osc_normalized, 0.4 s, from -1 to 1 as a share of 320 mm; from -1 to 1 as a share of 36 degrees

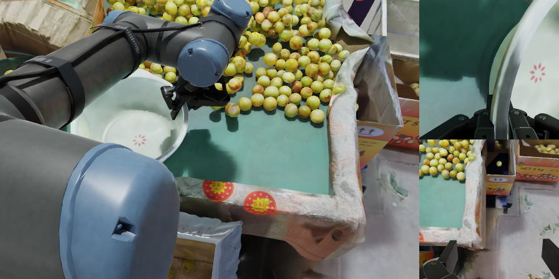R 372 -365 410, 46 0 -89, -1 -100 0, 88. L 610 125 64, -17 38 -91, -34 85 41, 12. Camera 154 15 757, 49 3 -87, 8 -100 1

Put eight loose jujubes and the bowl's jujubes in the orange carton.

[0.000, 0.000, 0.000, 0.000, 0.000, 0.000, -1.00, -0.001, 0.000, 0.001, 0.000, 0.000, 0.000, -0.13]
